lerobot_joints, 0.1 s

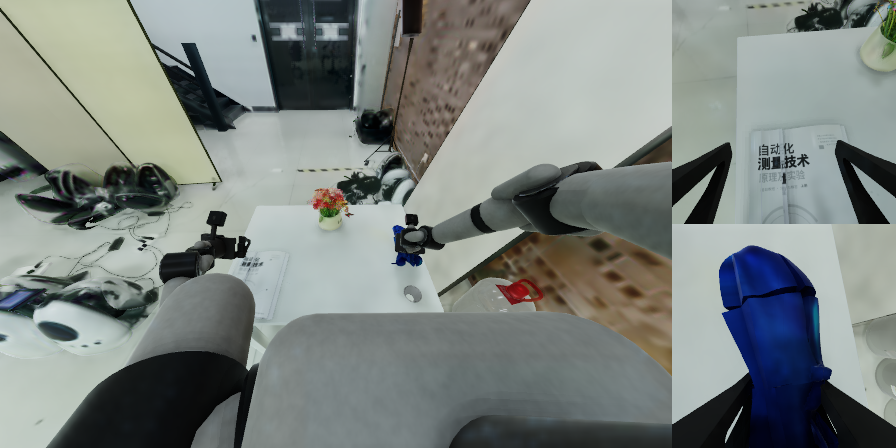R joints -66 21 -118 -61 134 -9 19, 524 -216 72, 52 -8 -85, -15 -99 0, 41. L joints 27 30 37 -131 17 53 -34, 472 401 173, 77 -8 -63, -11 -99 0, 89. Torso joints 701. Base. Camera 63 58 678, 70 0 -72, -1 -100 0
{"right_j1.pos": -65.9, "right_j2.pos": 20.9, "right_j3.pos": -118.2, "right_j4.pos": -61.0, "right_j5.pos": 134.4, "right_j6.pos": -9.1, "right_j7.pos": 19.3, "right_grip.pos": 45, "left_j1.pos": 27.1, "left_j2.pos": 29.8, "left_j3.pos": 37.3, "left_j4.pos": -131.5, "left_j5.pos": 16.5, "left_j6.pos": 53.4, "left_j7.pos": -33.5, "left_grip.pos": 99, "t1.pos": 700.8, "forward.pos": 0.0, "left.pos": 0.0, "turn_left.pos": 0.0}

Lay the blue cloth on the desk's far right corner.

{"right_j1.pos": -66.4, "right_j2.pos": 20.9, "right_j3.pos": -118.2, "right_j4.pos": -61.0, "right_j5.pos": 134.4, "right_j6.pos": -9.1, "right_j7.pos": 19.3, "right_grip.pos": 38, "left_j1.pos": 27.1, "left_j2.pos": 29.8, "left_j3.pos": 37.3, "left_j4.pos": -131.5, "left_j5.pos": 16.5, "left_j6.pos": 53.4, "left_j7.pos": -33.5, "left_grip.pos": 99, "t1.pos": 700.8, "forward.pos": 0.0, "left.pos": 0.0, "turn_left.pos": 0.0}
